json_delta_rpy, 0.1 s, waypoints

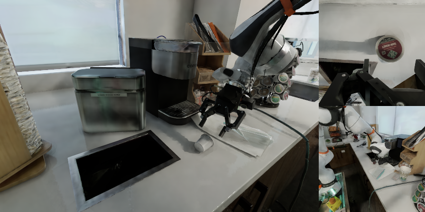R 513 91 63, -6 66 -75, -100 -10 -1, 72. Camera 267 487 351, 73 -54 -43, -58 -81 4

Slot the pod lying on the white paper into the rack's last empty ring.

{"arm": {"position": {"x": -1.4, "y": 2.1, "z": -16.2}, "rotation": {"roll": -0.2, "pitch": 0.3, "yaw": 0.1}, "grip": 0.81}}
